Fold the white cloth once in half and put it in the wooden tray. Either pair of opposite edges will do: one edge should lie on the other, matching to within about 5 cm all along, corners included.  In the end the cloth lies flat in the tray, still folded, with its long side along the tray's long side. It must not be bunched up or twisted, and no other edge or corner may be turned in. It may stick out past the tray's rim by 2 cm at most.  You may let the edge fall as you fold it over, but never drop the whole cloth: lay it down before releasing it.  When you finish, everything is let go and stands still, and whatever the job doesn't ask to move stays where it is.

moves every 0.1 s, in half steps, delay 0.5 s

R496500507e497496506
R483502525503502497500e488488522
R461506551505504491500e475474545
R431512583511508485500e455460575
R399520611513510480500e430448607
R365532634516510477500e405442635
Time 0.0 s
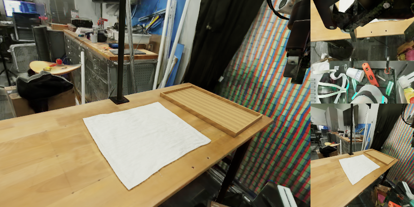C526 R576525341490594467427470439085e624457252

R333548645517510475500e378446657
R300568647519508477500e353456670
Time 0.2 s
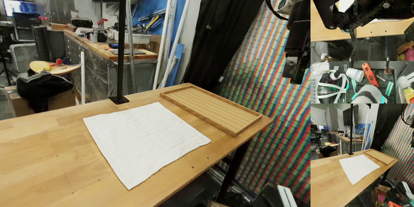C526 R575525342490594468426471439085e623456253

R269592640520506478500e330476675
R325572600514506485500e366490629
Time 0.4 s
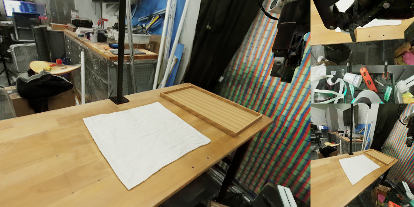C526 R569526348492596472424476440085e621454258

R309590585514504488500e356508626
R289606571515504495500e349526619
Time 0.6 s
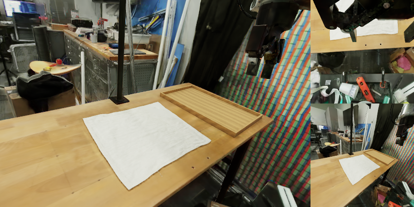C526 R558529358497597478422484440085e614450267

R251632553517504499500e332546617
R309604533511502500500e370542590
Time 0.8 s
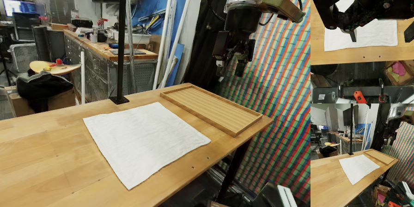C526 R539537369503599485420493440085e602447281

R304624514509502503500e362556584
R303632500509502505500e361570570
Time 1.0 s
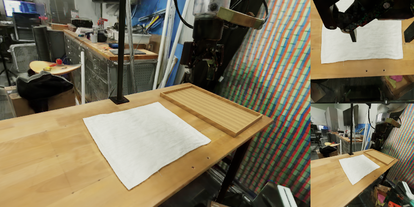C526 R529543373506599487420497440085e594447287

R291646481509502508500e357582563
R295654459506502508500e359592555
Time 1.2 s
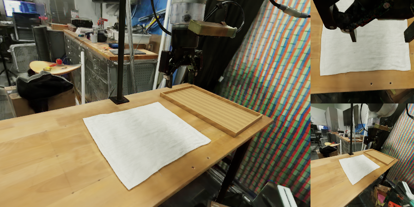C526 R509554377506600494420501440085e581449296

R318646452503504508500e374590544
R358618459502504507500e399580532
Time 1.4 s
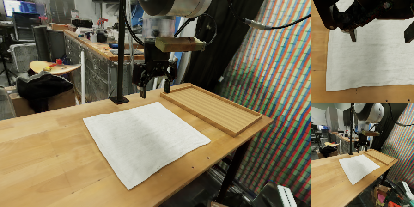C526 R495563377506600496420503440085e572453302

R404576479500504506500e434558521
R445534498500504506500e464534513
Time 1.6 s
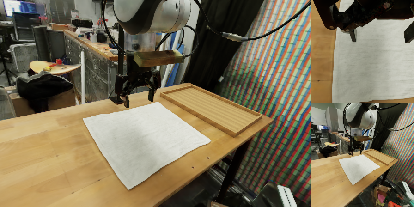C526 R484571375505600498420503439085e565457305

R469504510500504506500
R482490511
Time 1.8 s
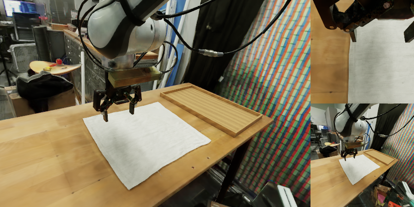C526 R470583370503600500421502439085e556463308

R488488508
R492490506
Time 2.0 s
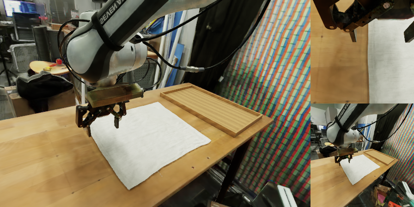C526 R462592366502600500421501439085e549468310

R495494506
R496494504
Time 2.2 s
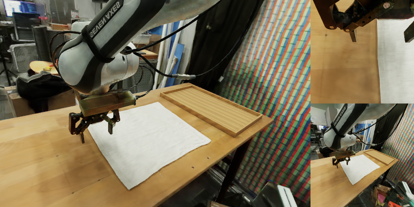C526 R459594366501600500421501439085e547470311

R499496504
hold
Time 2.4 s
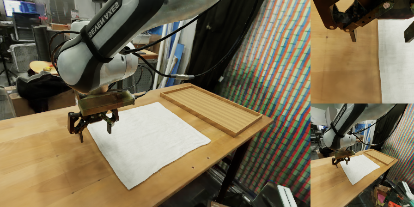C526 R459594367501600500421501439085e547470311

hold
hold
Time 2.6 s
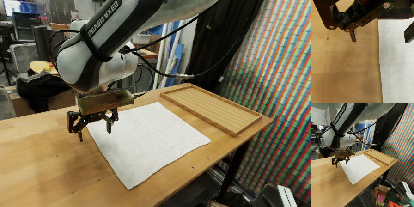C526 R458593367500600500420500440085e547470311

hold
hold
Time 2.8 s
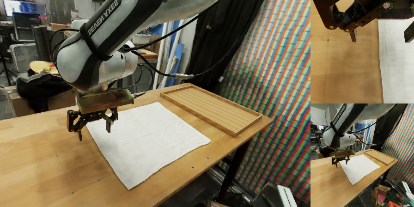C526 R458593367500600500420500440085e547470311

R506504500500500500460
R510508498500498500460
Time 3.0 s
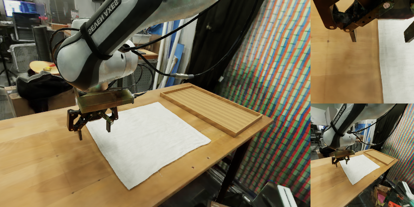C526 R458593367500600500419500441085e547470311

R511510500500498500462
R517514499500498500471
R520516499500496500480
R520516499500496500489
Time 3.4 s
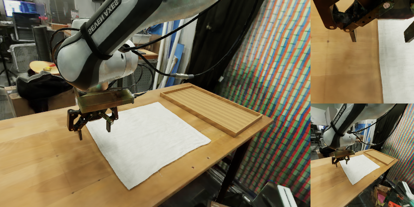C526 R458593367500600500419500441078e547470311

R521516498
R521516498500494500500
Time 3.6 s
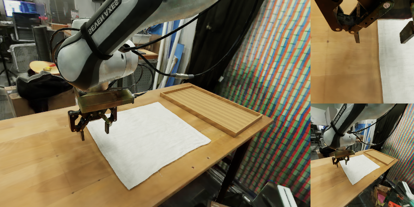C526 R459593368500600500419500441060e547470311

R521514498500494500500
R518516498500494500500
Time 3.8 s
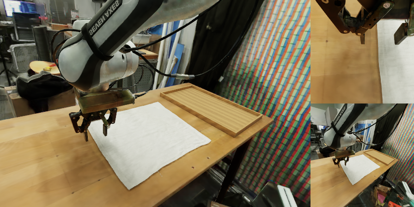C526 R459594368500600500419500441047e547470311

R514518497500494500500
R511516497500494500500
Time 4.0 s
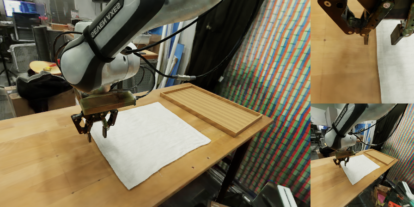C526 R460594368500600500419500441044e547470311

R510518495
R508522497
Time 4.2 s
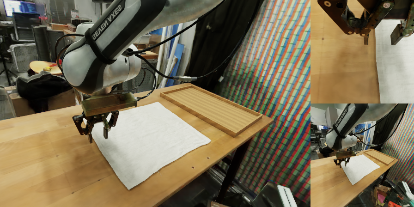C526 R461596368500600500419500441044e547470311

R507520498
R507522498
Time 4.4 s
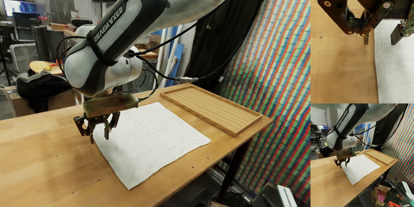C526 R462596368500600500419500441044e547470312

R507524498
R507522498
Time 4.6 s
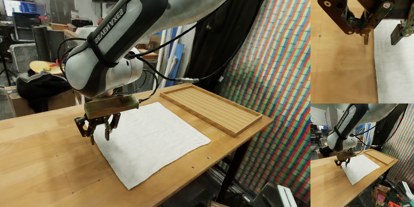C526 R462597368500600500419500441044e547470312

R506522497
R506524497
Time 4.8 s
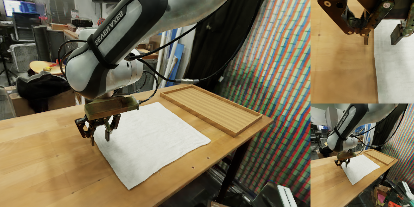C526 R462598368500600500419500441044e547471312

R506520497
R506522497
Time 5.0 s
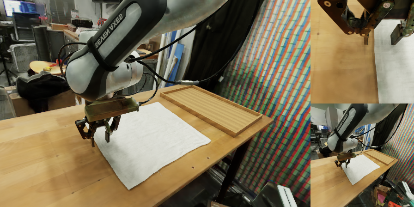C526 R462600368500600500419500441044e546471312

R506522497
R506524497
